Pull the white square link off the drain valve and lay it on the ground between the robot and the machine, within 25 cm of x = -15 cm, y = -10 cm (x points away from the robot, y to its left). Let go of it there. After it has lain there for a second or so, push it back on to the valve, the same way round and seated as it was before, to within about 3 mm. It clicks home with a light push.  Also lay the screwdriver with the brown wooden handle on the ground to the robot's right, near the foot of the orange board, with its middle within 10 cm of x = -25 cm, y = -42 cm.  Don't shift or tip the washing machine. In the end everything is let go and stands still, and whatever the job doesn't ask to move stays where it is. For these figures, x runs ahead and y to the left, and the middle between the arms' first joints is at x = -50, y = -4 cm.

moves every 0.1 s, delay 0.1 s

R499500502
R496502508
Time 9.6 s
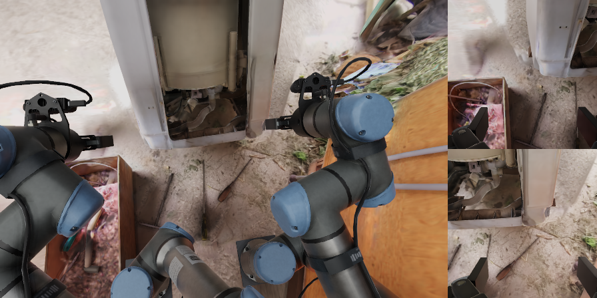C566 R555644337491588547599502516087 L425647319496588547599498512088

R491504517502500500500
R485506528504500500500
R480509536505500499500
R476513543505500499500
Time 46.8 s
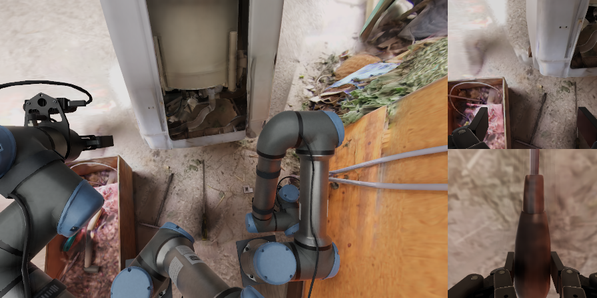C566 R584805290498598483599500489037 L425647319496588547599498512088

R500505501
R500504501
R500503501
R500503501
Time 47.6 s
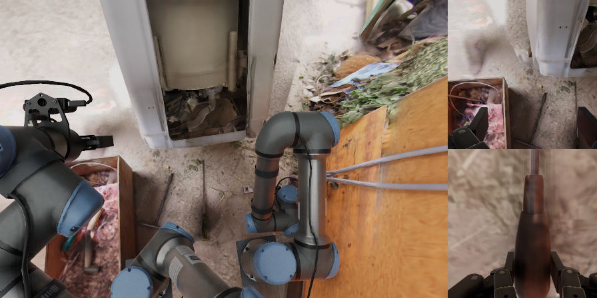C566 R584807290498598483599500489037 L425647319496588547599498512088

R500503501
R500503501
R500503501
R500503501
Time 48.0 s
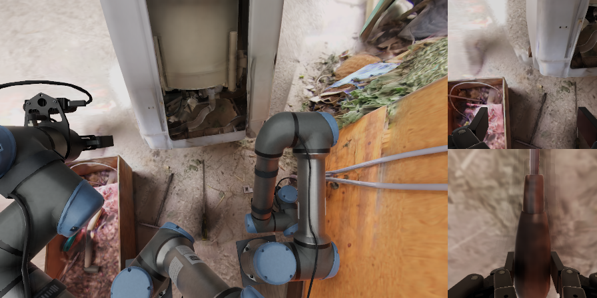C566 R584808290498598483599500489037 L425647319496588547599498512088

R500503501
R500504501
R500503501
R500502501
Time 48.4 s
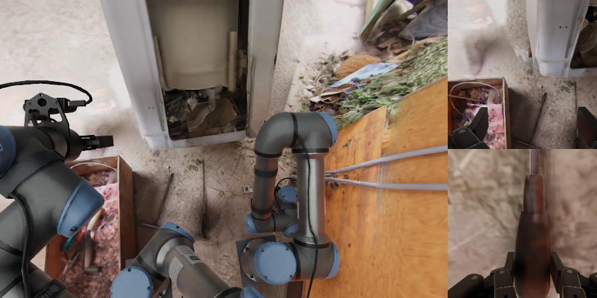C566 R584809290498598483599500489037 L425647319496588547599498512088

hold
hold
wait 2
R500500501500500500515
R500500501500500500515
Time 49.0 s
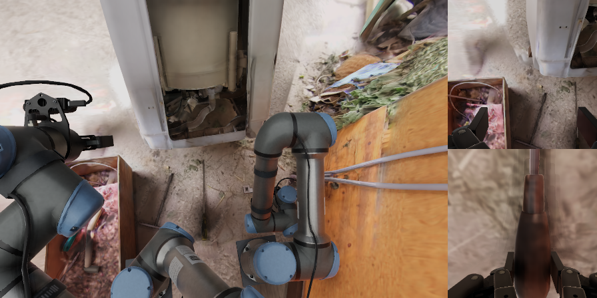C566 R584809290498598483599500489037 L425647319496588547599498512088

R500500500500500500515
R500500501500500500507
hold
hold
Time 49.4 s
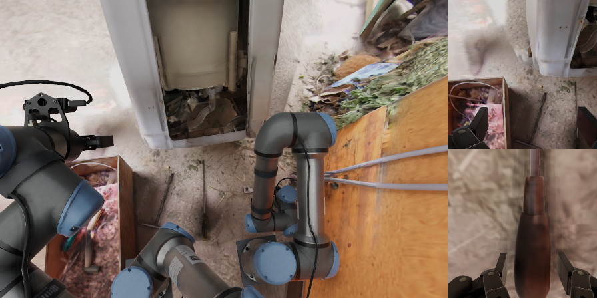C566 R584810290498598483599500489052 L425647319496588547599498512088

hold
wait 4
R500494501
R500488502
R500486501
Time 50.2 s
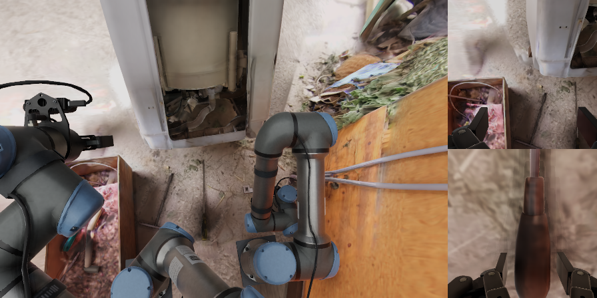C566 R584809291498598483599500489052 L425647319496588547599498512088

R501486501
R501485501
R501485502
R500486501
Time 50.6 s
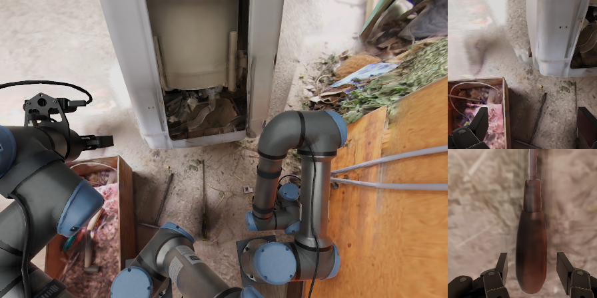C566 R584803292498598483599500489052 L425647319496588547599498512088

R500486501
R500486501
R501485501
R501485501
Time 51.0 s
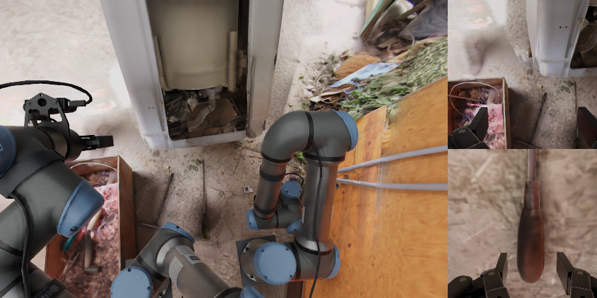C566 R584798293498598483599500489052 L425647319496588547599498512088

R501486501
R500492500
R500497499
hold
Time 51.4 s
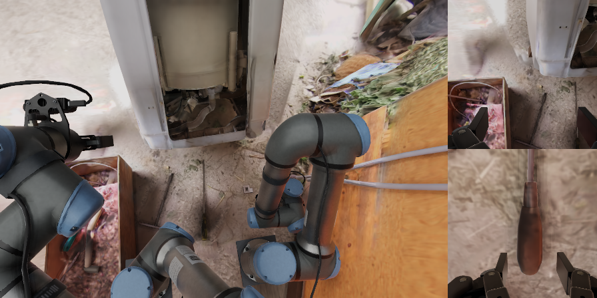C566 R584794293498598483599500489052 L425647319496588547599498512088

hold
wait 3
R497501508502498499500
R486504532507493498500
R469506562513487496500
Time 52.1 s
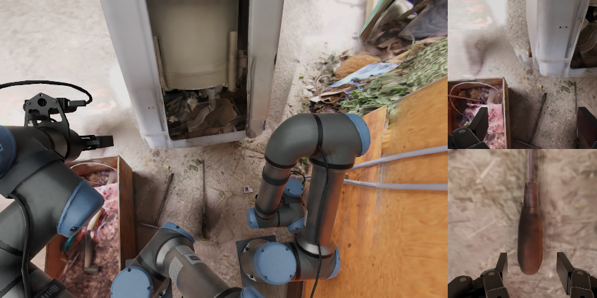C566 R583794295499599484600499490052 L425647319496588547599498512088

R449507582518483496500
R435504583519482497500
R432502569518484500500
R448500545512489501500
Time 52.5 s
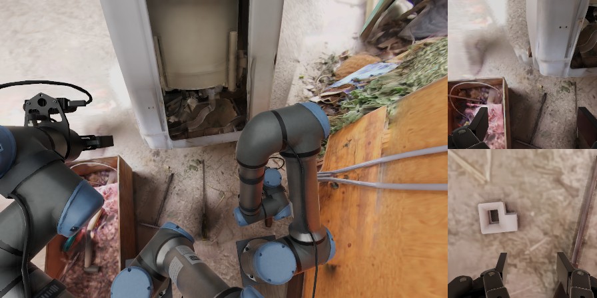C566 R566796322504600505599495509052 L425647319496588547599498512088

R474501520506495501500
R493500505
hold
hold
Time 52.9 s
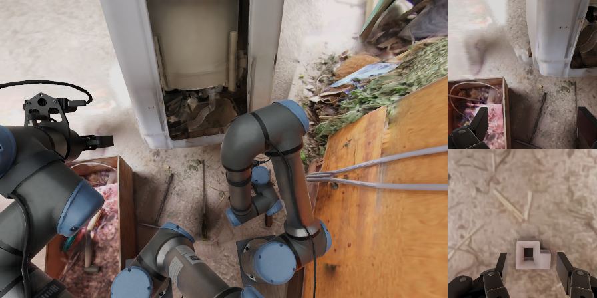C566 R556796330503599513599495516052 L425647319496588547599498512088

hold
R500506502500500500487
R500510503500501500487
R500513504500501500488
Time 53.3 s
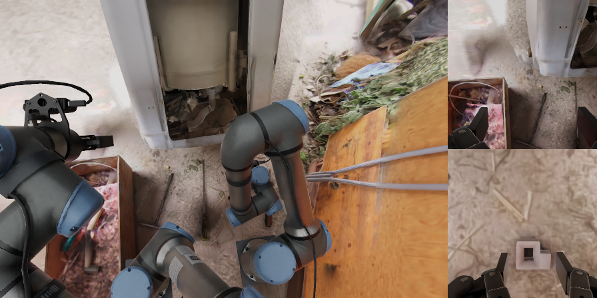C566 R556797330503599513599495516045 L425647319496588547599498512088

R500511503
R500511503
R500511502
R500510502
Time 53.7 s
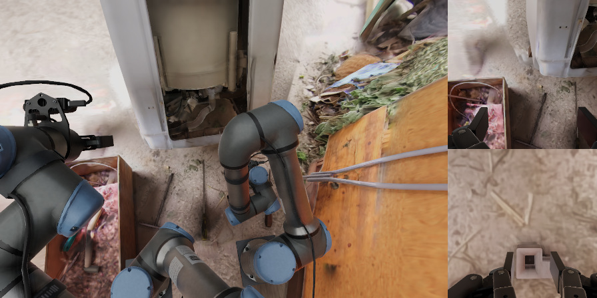C566 R556801331503599513599495515039 L425647319496588547599498512088

R500509502
R500508502
R500507501
R500506500
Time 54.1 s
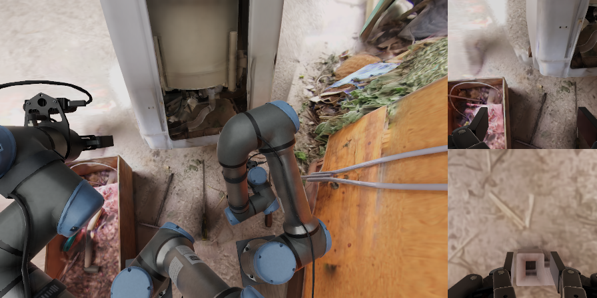C566 R556804332503599513599495515039 L425647319496588547599498512088

R500506501
R500506501
R500505501
R501504500
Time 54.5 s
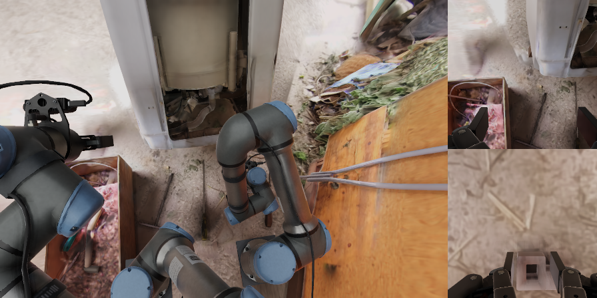C566 R556806332503599513599495515039 L425647319496588547599498512088

R500504500
R500504500
R500504500
R500504500
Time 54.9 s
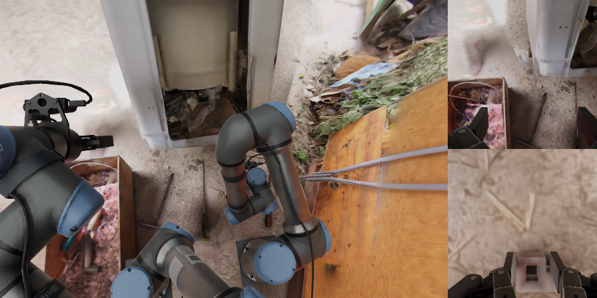C566 R556807332503599513599495515039 L425647319496588547599498512088

R500504500
R500504500
R500503501
R500503501
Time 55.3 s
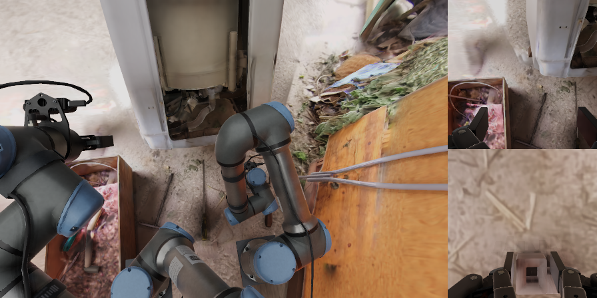C566 R556808332503599513599495515039 L425647319496588547599498512088

R500503501
R500504500
R500504500
R500504500
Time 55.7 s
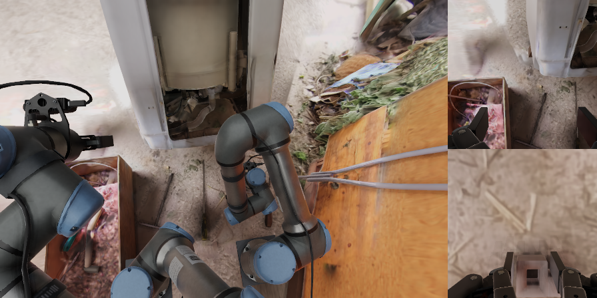C566 R556809332503599513599495515039 L425647319496588547599498512088

R500503500
hold
hold
hold
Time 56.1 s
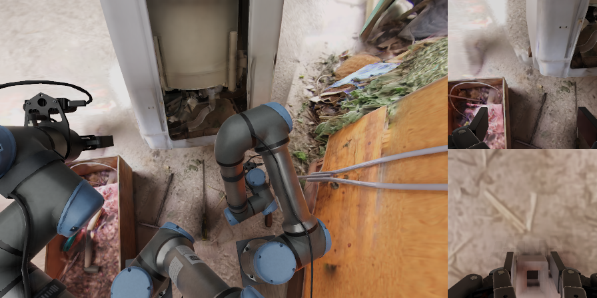C566 R556810332503599513599495515039 L425647319496588547599498512088

hold
R500500500500500500473
R500500500500500500473
R500500500500500500475
R500500500500500500481
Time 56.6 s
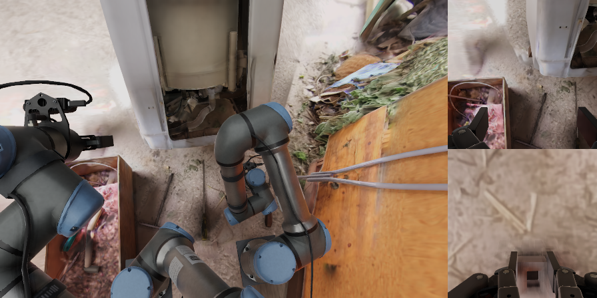C566 R556810332503599513599495515031 L425647319496588547599498512088

R500500500500500500481
R500500500500500500481
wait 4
R500494500
R500488500
R500486500
R500486500
R500486499
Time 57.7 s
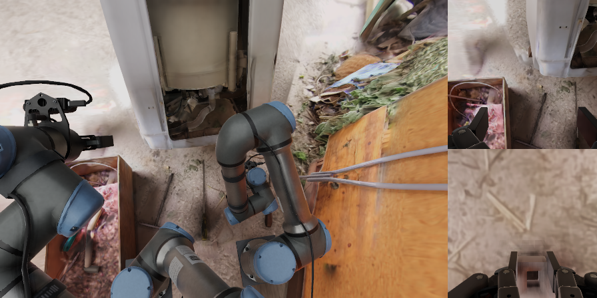C566 R556806332503599513599495515031 L425647319496588547599498512088

R500487499
R500487500
R500485500
R500486500
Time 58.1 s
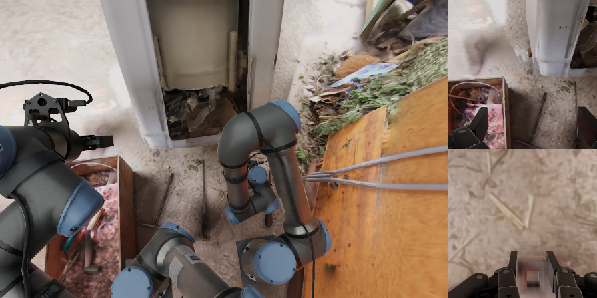C566 R556802332503599513599495515031 L425647319496588547599498512088

R500492499
hold
hold
hold
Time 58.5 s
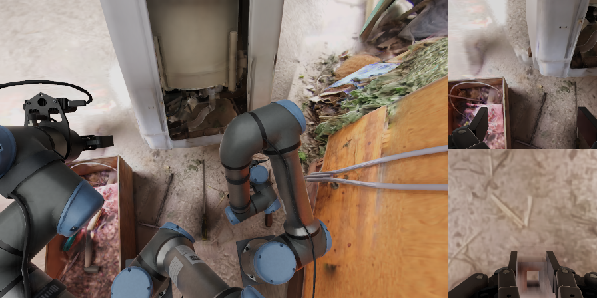C566 R556799332503599513599495515031 L425647319496588547599498512088

hold
R499497502
R494492507501500500490
R487482514502500500490
R478472521504500500490
R472462525505499500490
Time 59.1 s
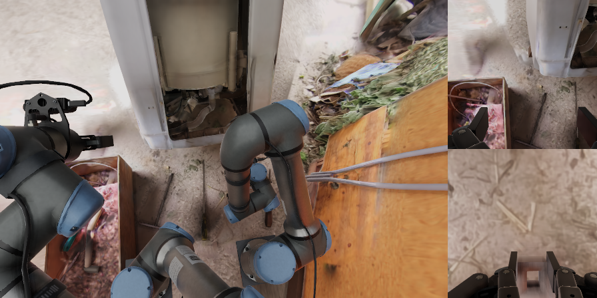C566 R553795335503599515599495515031 L425647319496588547599498512088

R466453527506499500490
R462444526507499500490
R459437523507500501490
R459431518508500502490
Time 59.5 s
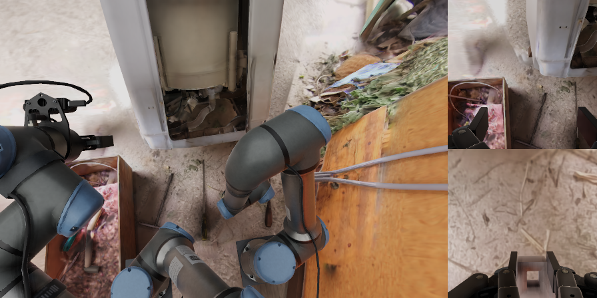C566 R541778343503598522599493515031 L425647319496588547599498512088

R460427513508500503490
R462426507508499503490
R466426501508499503490
R471429495507500503490
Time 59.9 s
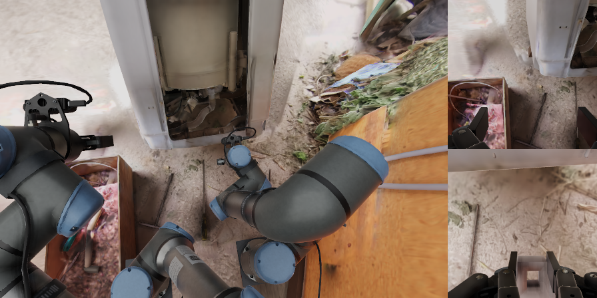C566 R527753347500595531599495515031 L425647319496588547599498512088

R477434491507500503490
R483441489506500504490
R488449488505499504490
R492458489504500503490
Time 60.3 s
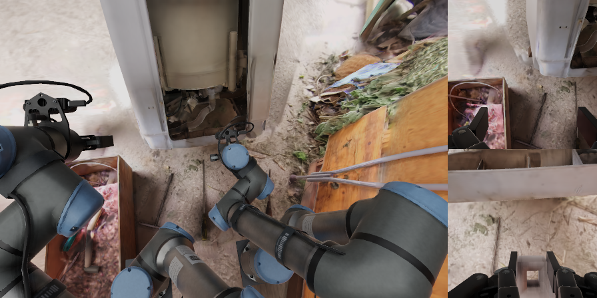C566 R520730344496592538599498515031 L425647319496588547599498512088

R494469491503500502490
R497481494
R499491498
R499497500
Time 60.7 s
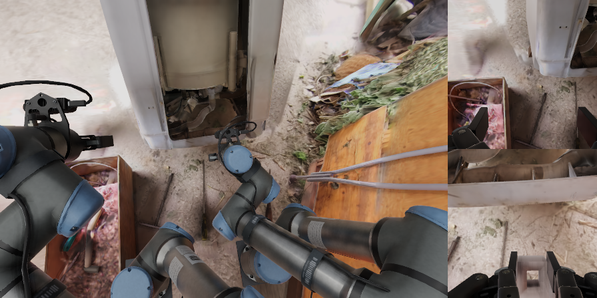C566 R518720341494591541599500515031 L425647319496588547599498512088

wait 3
R498499504501500500490
R491496513503500501490
R482492526506499502490
R472488540508499504490
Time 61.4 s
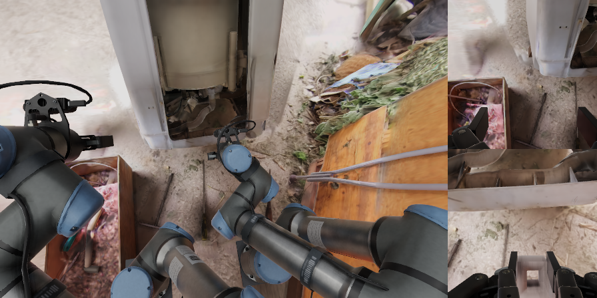C566 R516718344493590543599500516031 L425647319496588547599498512088

R466486552511499504490
R461487563513500505490
R460489570515500504490
R460494575516501504490
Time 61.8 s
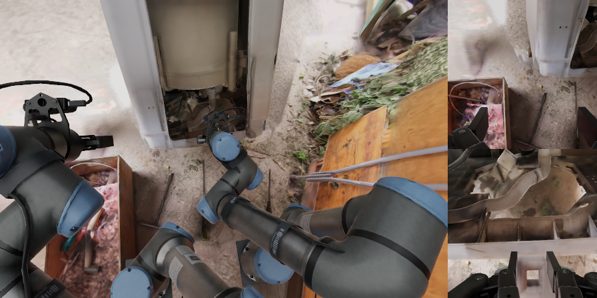C566 R504714363488582555599503517031 L425647319496588547599498512088

R462498576517501504490
R466505575517502504490
R473510572517502504490
R479516567516503503490
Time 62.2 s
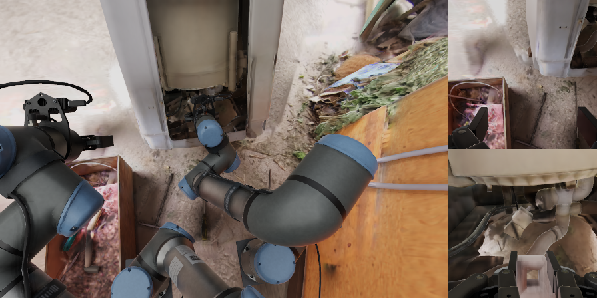C566 R490713390485568572599504516031 L425647319496588547599498512088

R486520560515503503490
R492523551514504502490
R497524542513504502490
R501523532510503501490
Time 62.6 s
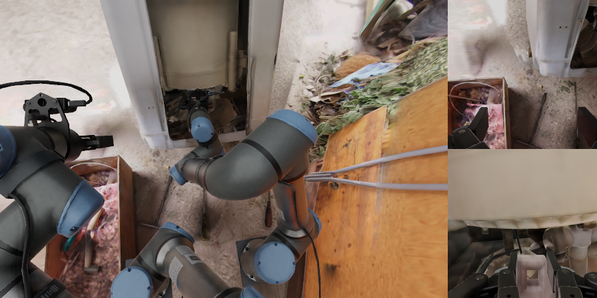C566 R485720410486553584599505513031 L425647319496588547599498512088

R502518523507502501490
R503512514504501501490
R502505506
R502502502
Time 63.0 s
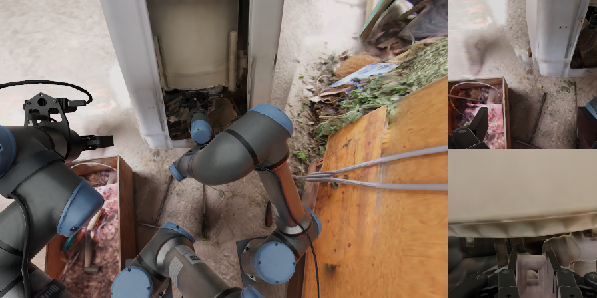C566 R485726418488545588599506511031 L425647319496588547599498512088

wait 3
R500502505
R499504508501500500490
R498505511
R498504509
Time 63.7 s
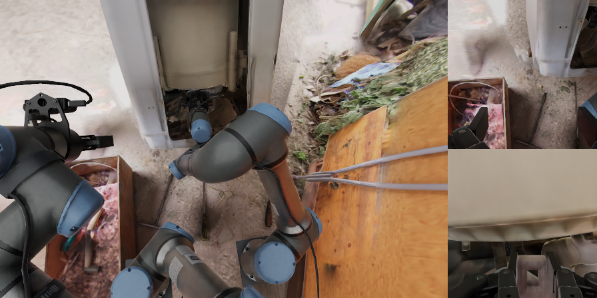C566 R485726420488545589599506511031 L425647319496588547599498512088

R499503508
R500504507
R500505507
R499504506
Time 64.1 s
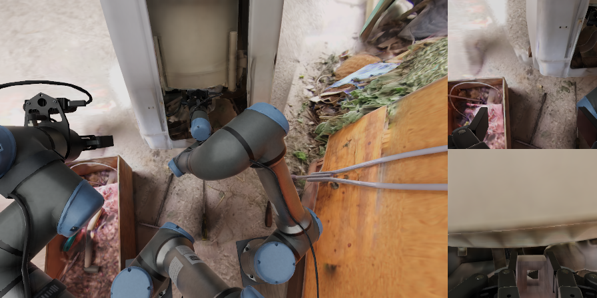C566 R485727423488544589599506511031 L425647319496588547599498512088

R499504505
R499503505
R500503504
R500502504
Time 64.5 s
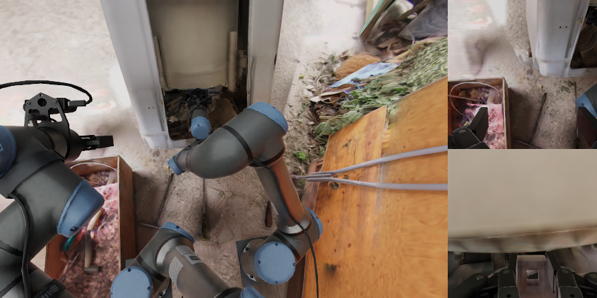C566 R485728425488544589599506511031 L425647319496588547599498512088

R500503503
R500503504
R500503503
R500502503
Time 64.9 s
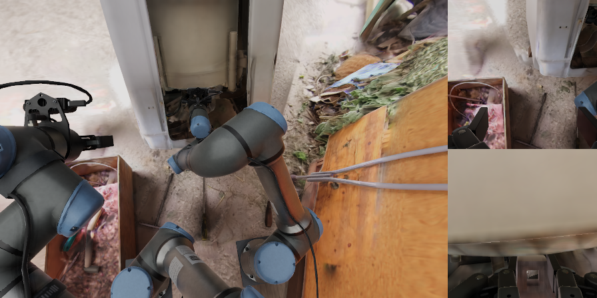C566 R484729426488544589599506511031 L425647319496588547599498512088

R499502502
R499502502
R500503502
R500503503
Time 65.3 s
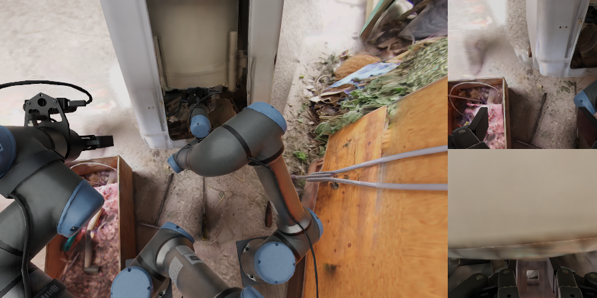C566 R484730427488544589599506511031 L425647319496588547599498512088

R500503503
R500502503
R500502502
R500502502
